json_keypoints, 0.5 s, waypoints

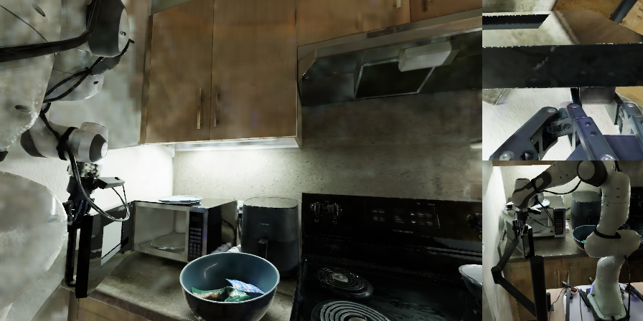R 356 447 239, -5 13 -99, -86 -51 -2, 32. Camera -44 -309 423, 92 37 7, 37 -93 2
{"arm": {"points": [362.3, 431.0, 357.4, 378.1, 460.2, 239.2, 333.8, 433.8, 238.0]}}

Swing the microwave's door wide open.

{"arm": {"points": [358.8, 445.1, 356.4, 356.8, 469.4, 238.5, 339.2, 459.9, 238.5]}}
